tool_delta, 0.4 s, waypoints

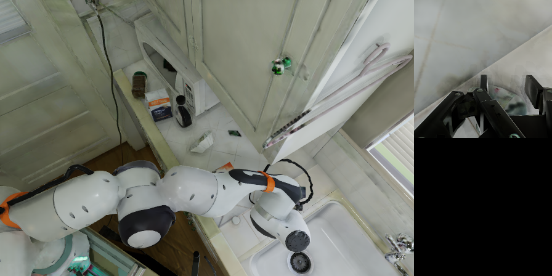R 292 1064 265, 12 82 56, 99 -11 -7, 45. Camera 1084, 0 89 45, 100 0 0

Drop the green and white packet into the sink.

R495498496500498500499
